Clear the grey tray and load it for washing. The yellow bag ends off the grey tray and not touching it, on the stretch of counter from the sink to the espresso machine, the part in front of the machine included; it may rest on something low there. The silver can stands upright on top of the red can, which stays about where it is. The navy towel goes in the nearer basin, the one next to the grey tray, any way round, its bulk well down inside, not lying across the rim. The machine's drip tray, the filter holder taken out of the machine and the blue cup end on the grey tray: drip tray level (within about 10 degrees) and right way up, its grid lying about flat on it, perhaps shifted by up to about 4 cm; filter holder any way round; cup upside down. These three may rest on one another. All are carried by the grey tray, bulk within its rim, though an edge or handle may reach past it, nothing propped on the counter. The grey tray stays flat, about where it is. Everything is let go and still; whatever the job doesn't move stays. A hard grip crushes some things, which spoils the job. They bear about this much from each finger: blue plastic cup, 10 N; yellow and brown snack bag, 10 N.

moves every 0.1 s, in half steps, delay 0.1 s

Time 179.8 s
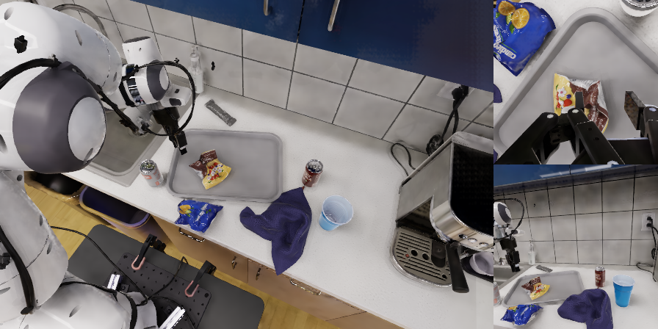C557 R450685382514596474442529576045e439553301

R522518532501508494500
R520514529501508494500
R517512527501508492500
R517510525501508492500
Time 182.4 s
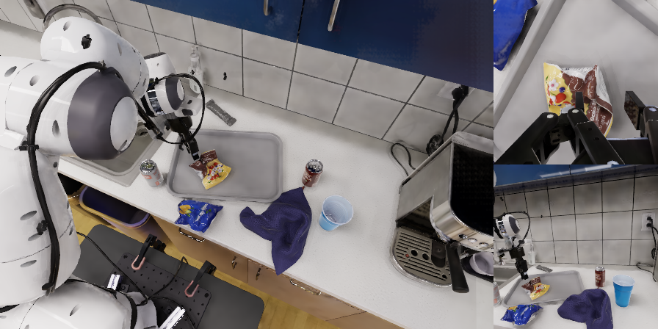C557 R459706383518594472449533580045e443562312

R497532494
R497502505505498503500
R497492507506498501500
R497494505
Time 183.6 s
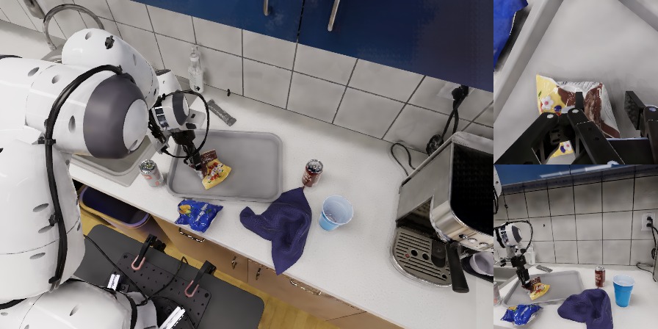C557 R459710383517595474448531580045e445564314

hold
hold
hold
R498500502500500500477
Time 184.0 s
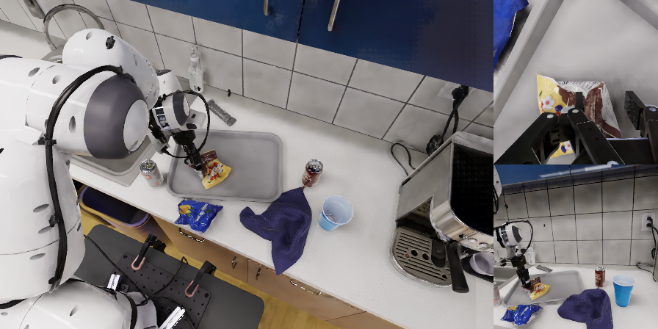C557 R459710383517595474449531580045e445564314

R500500502500500500477
R500500502500500500480
R500500502500500500490
hold
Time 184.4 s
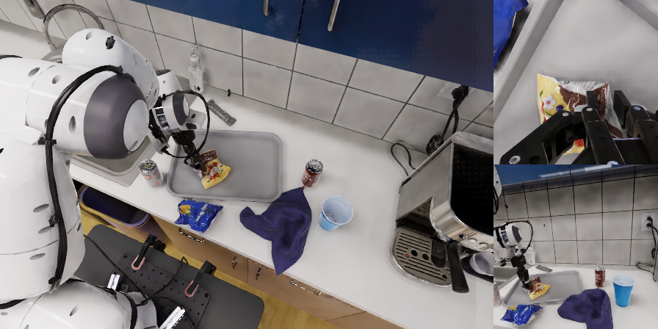C557 R459710383517595474448531580022e445564314

hold
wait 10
R524484522498496500500e507504503
R581444564500486500500e521508502
R638402596498478500500e533512502
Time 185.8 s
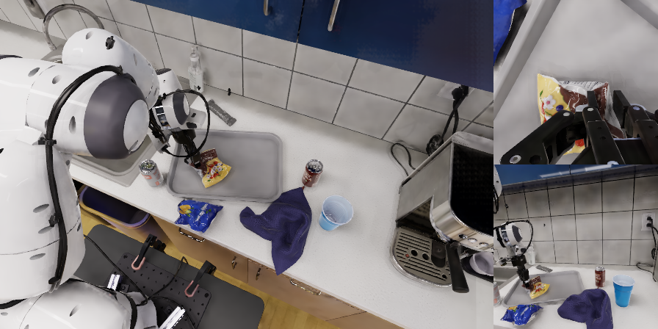C557 R460708384517595475448530580022e446564314

R649394592496478501500e537516503
R607428561496484501500e527516505
R552472529494490503500
R508504509493494503500
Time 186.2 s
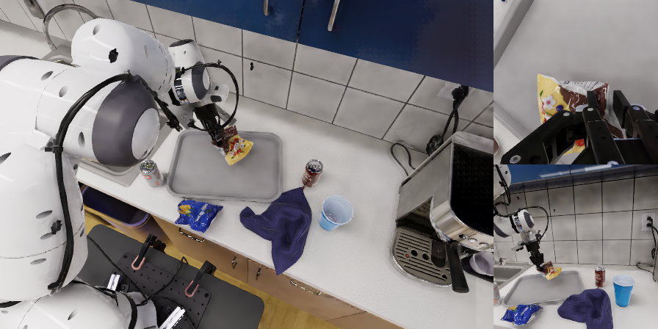C557 R480693397520596479442529576022e449564312

R490516502493496503500
R490516500493496503500
R492512499494498503500
R494508501
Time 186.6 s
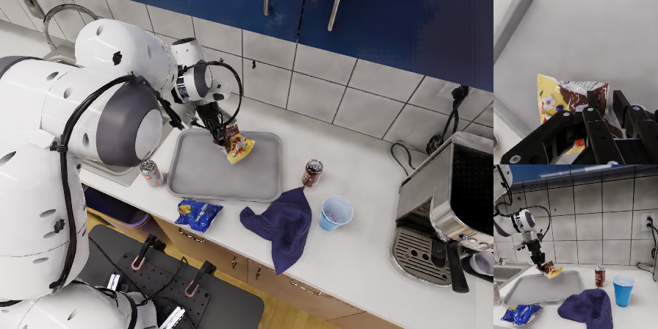C557 R480694397520595477440530574022e450565313

R496504503
hold
hold
hold
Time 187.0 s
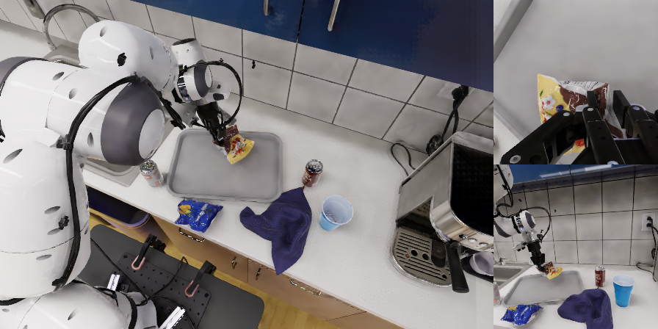C557 R480695397520595476439531573022e450566314

hold
hold
hold
R526498509500496500500
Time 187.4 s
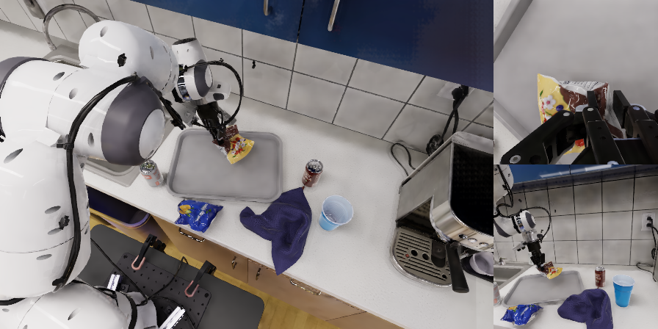C557 R480695397519595476440531574022e451566314

R557498520500490500500
R583498529500488500500
R574502525500490500500
R580506526500490498500
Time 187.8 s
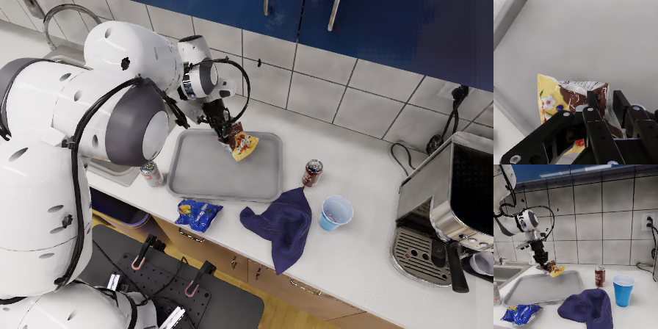C557 R486693400520595477436530571022e452568315

R584506525500488498500
R595504527499486496500
R579504522499488496500
R587504520499488496500
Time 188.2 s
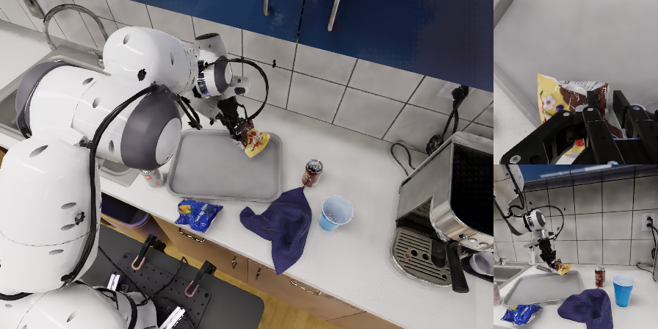C557 R496693403519596478433529568022e456571317

R593502519499486494500
R605502519499484494500
R588502514499486494500
R590502512499486494500
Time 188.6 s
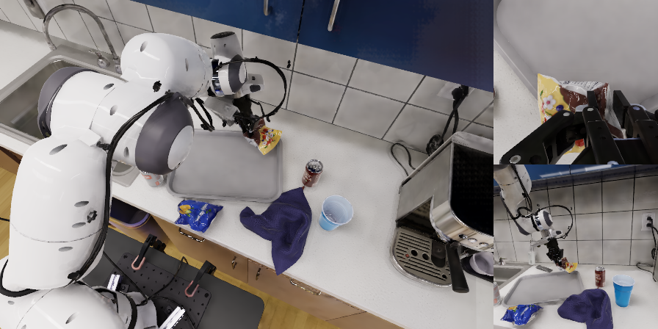C557 R508693405520596480429529564022e460575318

R596502511499486494500
R605500509499484494500
R589502508499488494500
R592502501499488494500
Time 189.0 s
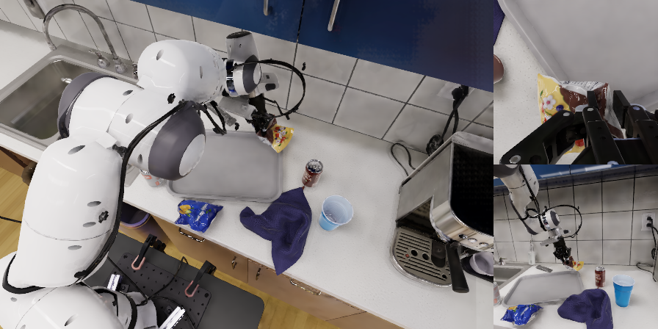C557 R519693406521596481425528559022e464579318

R595502499499486494500
R605502497499484494500
R587502498499488494500
R590502491499488494500
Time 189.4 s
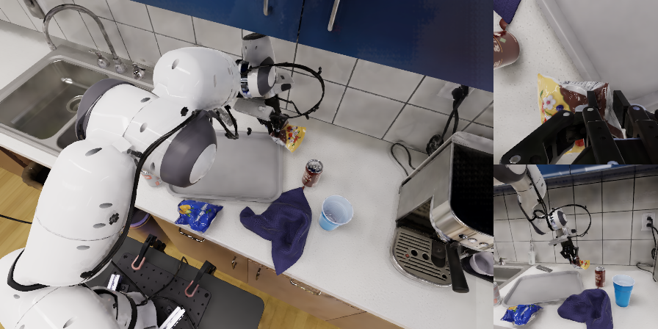C557 R531693405522596482421528555022e468582318

R593502487499486492500
R604502481499484492500
R587502484501488492500
R587518484501488494500
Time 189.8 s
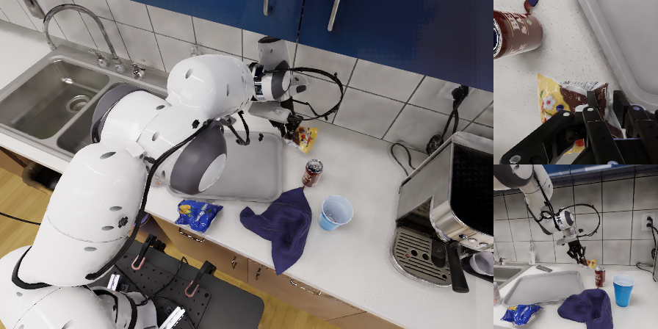C557 R544693402523596483418529550022e472586317

R587534486503488493500
R589544487503486493500
R576540492502488491500
R558544497502492491500
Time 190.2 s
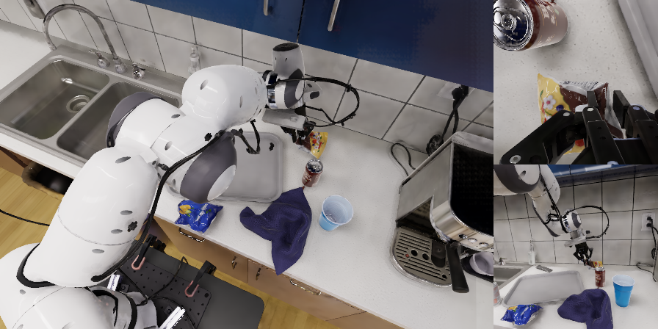C557 R552697398523596484416528546022e476589316

R540544505502494491500
R530544509502494491500
R528540509502494491500
R530534507502496491500
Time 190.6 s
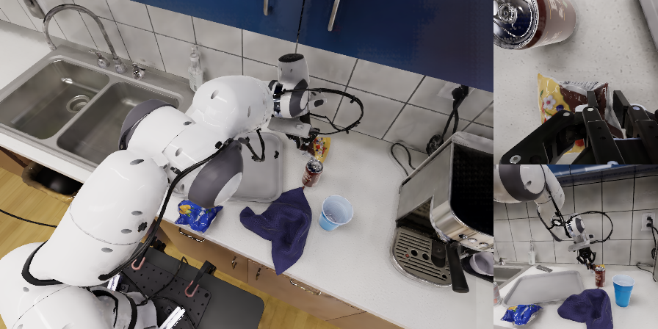C557 R555703398523596484415528545022e478593317

R530526507502496491500
R530522507502496491500
R527520505502496491500
R527520505502496491500
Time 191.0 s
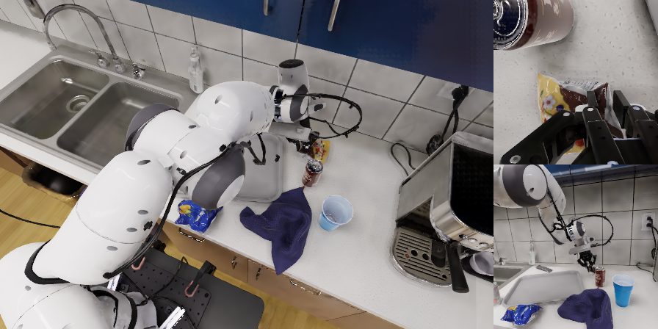C557 R556708398523596484415528545022e479596317

R527520505502496491500
R525516505502496491500
R525510505502496491500
R523506506502496491500
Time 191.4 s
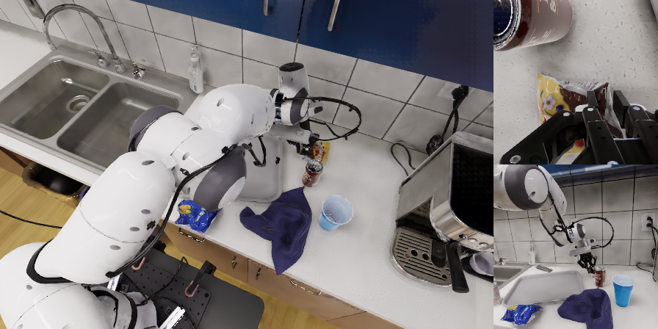C557 R556710398523596484415528545022e480598318

R523504504502496491500
R523504504502496491500
R523504504502496491500
R517504503501498494500
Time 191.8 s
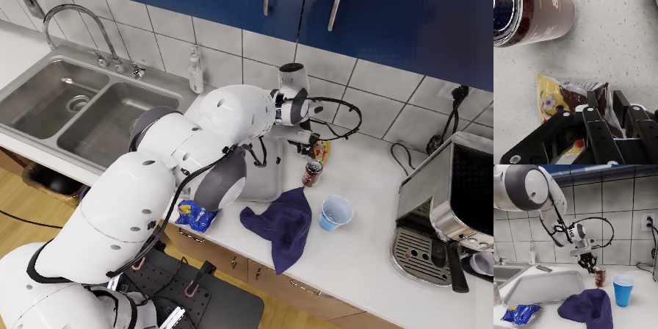C557 R558710398525596485415529544022e480598318

R511502502
R506502501
hold
hold
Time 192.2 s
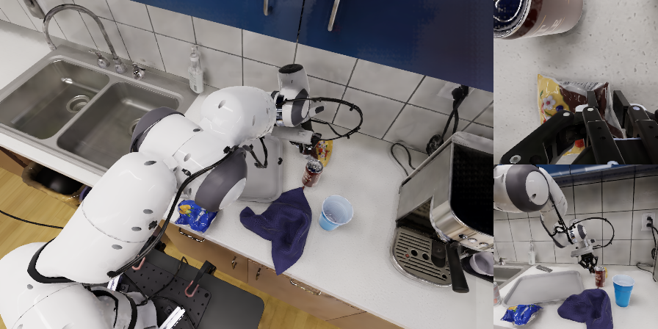C557 R559710398527595485415531543022e480599318

hold
hold
hold
R498500500500500500540
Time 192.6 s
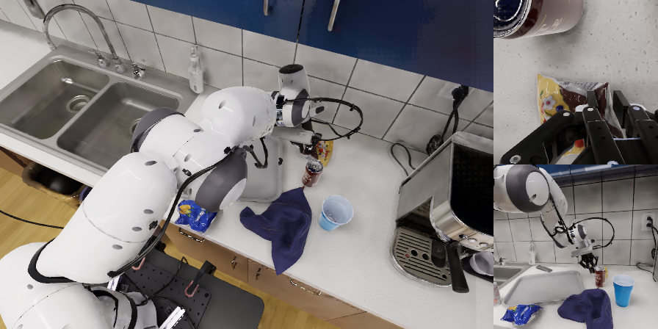C557 R560710398527595486415531543022e480599318

R498498500500500500540
R491460504500500500540
R481422510500500500540
R479384508500500500532
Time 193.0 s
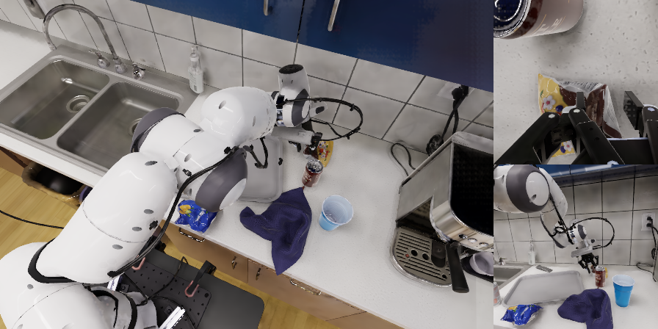C557 R560710399527595486415531544047e480599318

R474358503498500502523
R472346493496500503515
R471346485495500505506
R470392481495498507500
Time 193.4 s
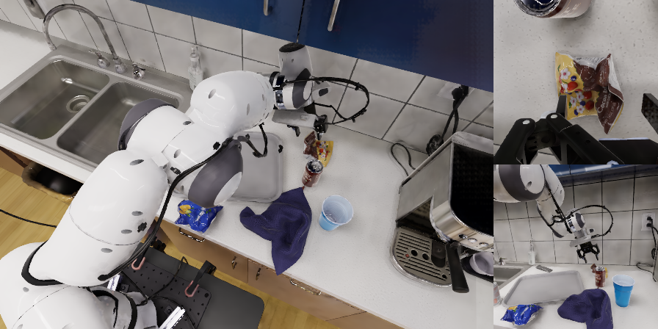C557 R561692402530595487417532545076e478592316

R468438480496496509500
R468478480496496509500
R468498480496496511500
R470500481496496511500
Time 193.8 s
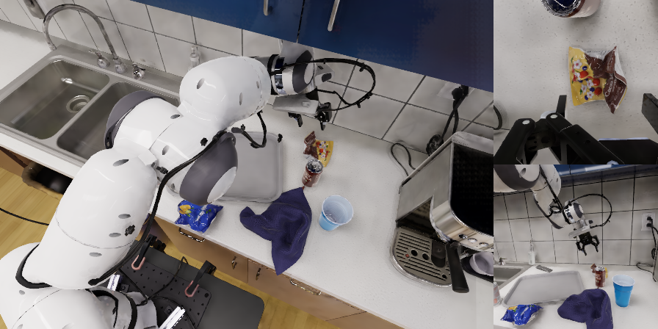C557 R560681402531594487417534545076e476586315

R472494483498496511500
R477490486498498509500
R484488489499498506500
R488490492
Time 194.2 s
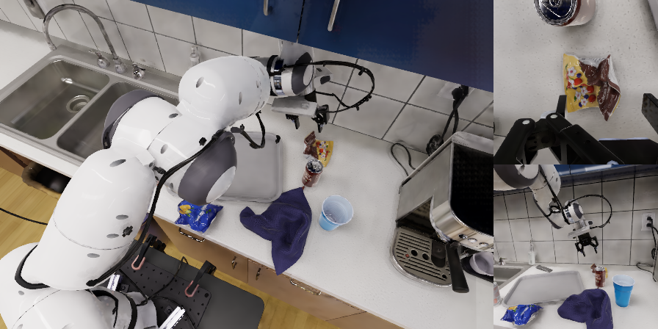C557 R558682400528595486416531544076e476585314

R493496497
hold
R500504502
R503504504
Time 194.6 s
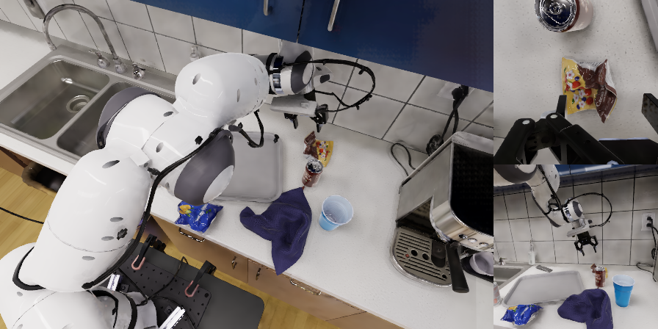C557 R556681399527595486415530543076e475583313

R505502503
R505502503
R505502505
R503502506
R503502506
R503502506
R505502505
R505502505
R505502505
R505502505
R505502505
R503502504
R500502500500502498500e500502502
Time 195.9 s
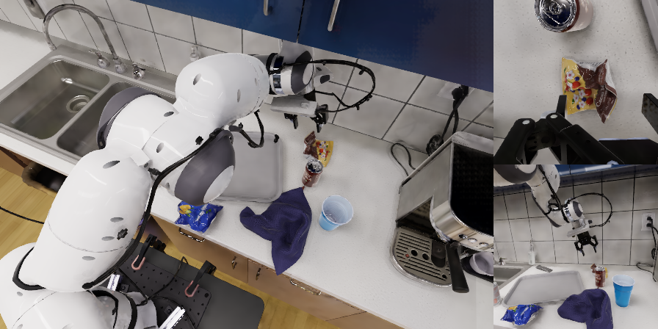C557 R556681399527595486415530543076e475583313

R495500493502508500500e495492497
R485498483504516501500e490476490
R473494466508526501500e484456479
R461490446511536502500e473434466
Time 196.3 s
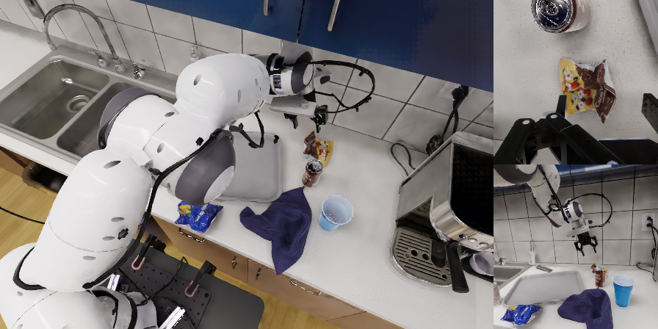C557 R556681399525596486416529547076e475583313

R447484420513546502500e463410452
R434478396513556504500e450392438
R422476374515564503500e439378426
R412476354515572503500e429372414
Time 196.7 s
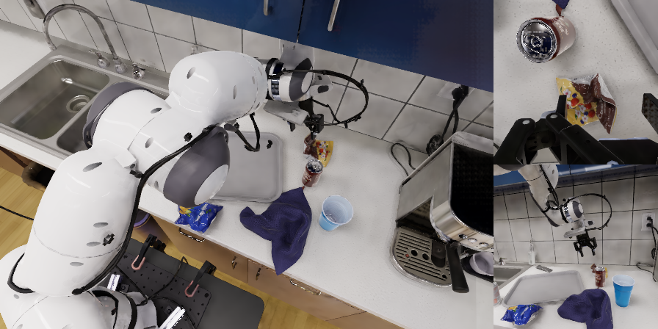C557 R551682394520597488428523565076e473576309

R400478335515580505500e419370403
R392482323517584505500e409374395
R384486314517588505500e402380388
R377490311517590505500e397390385
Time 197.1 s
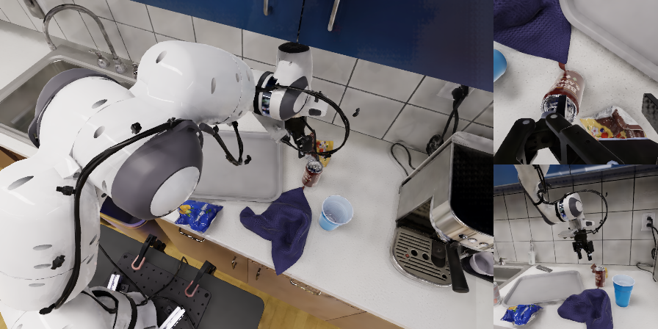C557 R541681376513599490457514589076e466563299

R371494312516592507500e395400383
R369496319516590507500e393414384
R371500331515586505500e396426387
R375502344513580506500e399438393
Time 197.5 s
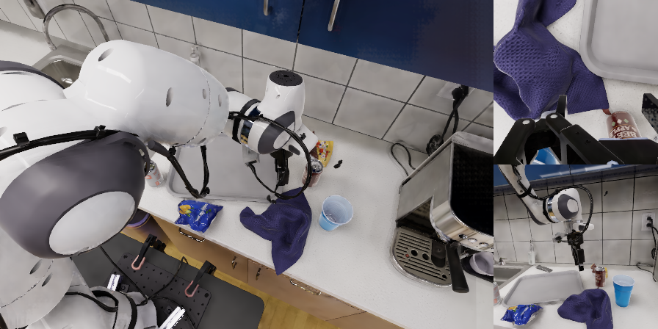C557 R527681354505600494499506600076e455551287

R385504361511572504500e406450400
R396504381511562504500e416462412
R413502404509550502500e427470426
R434500429506536501500e442478442
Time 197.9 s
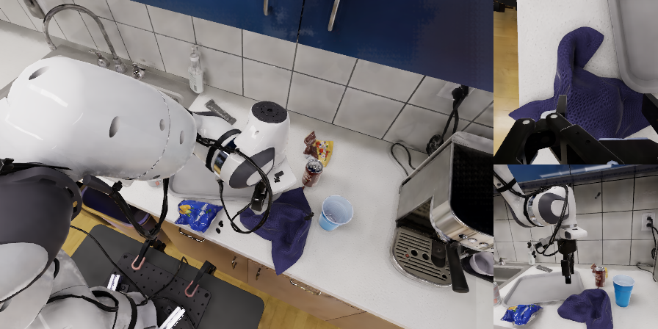C557 R515683338500600498532502595076e446545277

R452496452504522499500e457486457
R468496469504514499500
R476496478502510500500
R478496482502508500500
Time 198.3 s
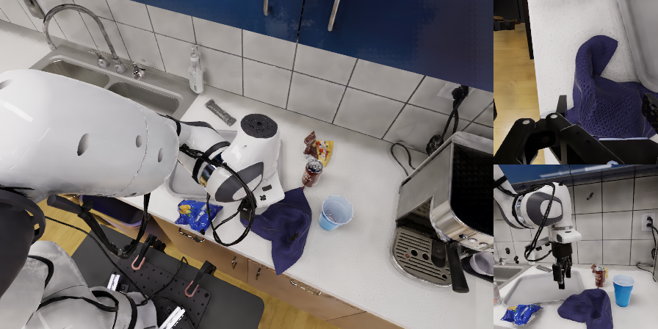C557 R510683333500600499540501591076e442544272

R480498481502508500500
R480498481502506500500
R481496485
R484496491
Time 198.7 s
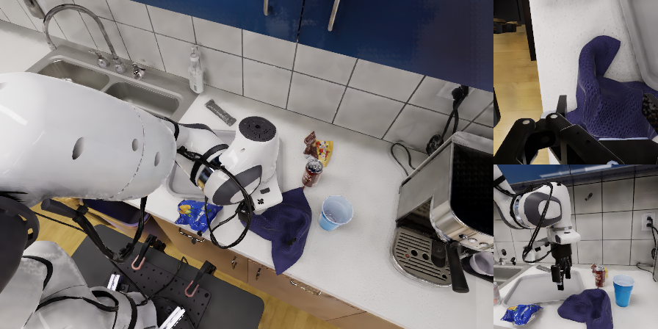C557 R509684331500600500543500590076e441543271

R489496498
R496498501
hold
R504502501
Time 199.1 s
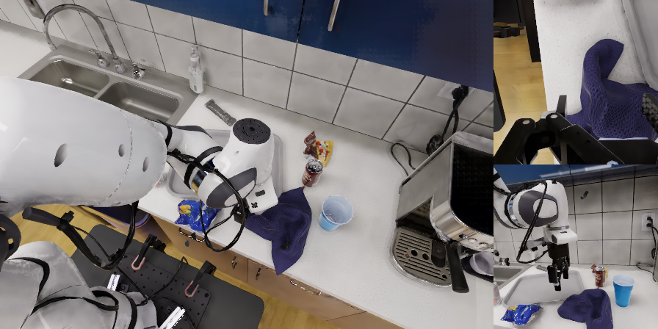C557 R507683330500600500543499590076e439543269

R504502501
R504504501
R502504502
R502502502
R502502502
R502502502
R502502502
R502502502
R502502502
R502502502
R502502502
R503502504
R503502504
R502500502
hold
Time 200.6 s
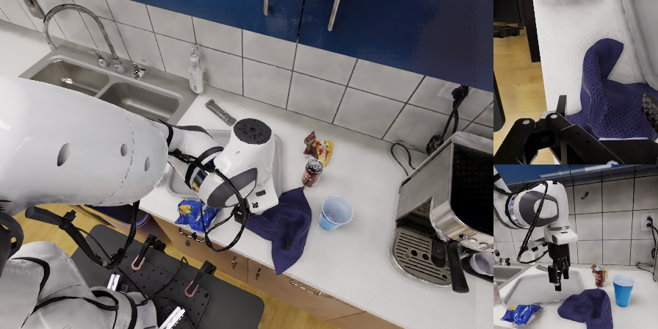C557 R507683330500600500544500590076e439543270

hold
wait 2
R500530502
R503560504
R503572506
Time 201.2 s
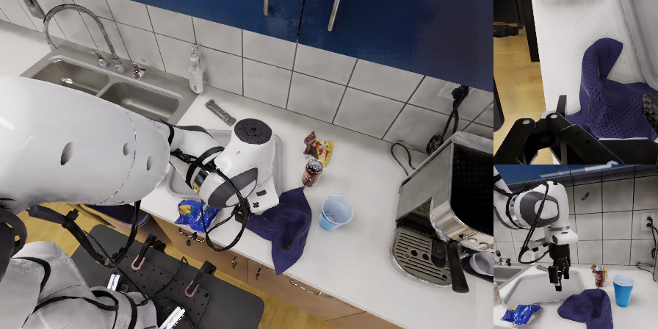C557 R508684331500600501544499590076e441543271

R499588504
R498588502
R499582504
R499558504
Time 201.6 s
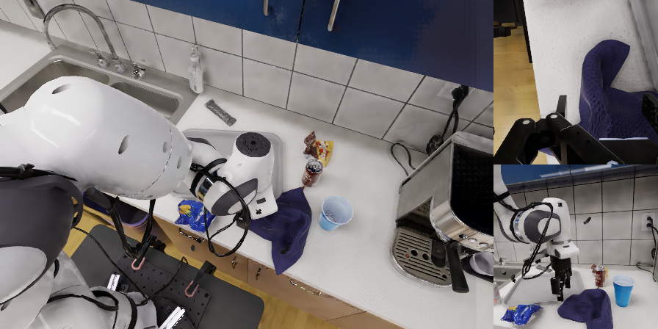C557 R508696331500600500544500590076e448546278

R499548504
R501538506
R499534506
R499532506
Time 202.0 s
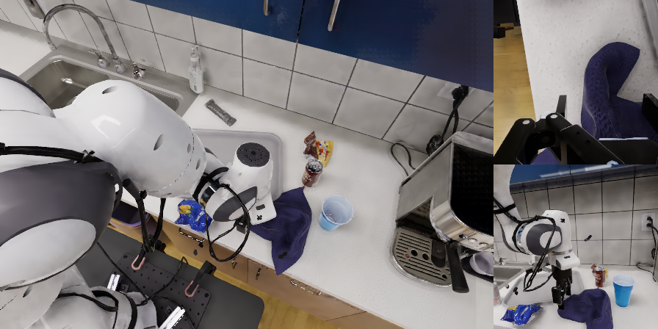C557 R508703331500600500544500590076e453549283

R499528506
R499524506
R499522506
R499522504
